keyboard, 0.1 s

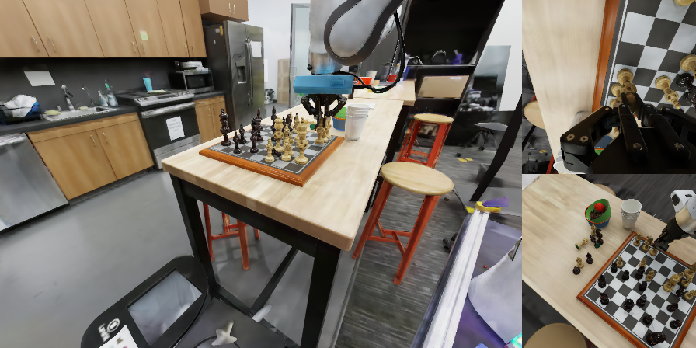R 192 177 638, 13 95 28, -90 0 43, 15. Camera 271, -1 49 87, 100 3 0

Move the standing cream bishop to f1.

> f1 w1 x15
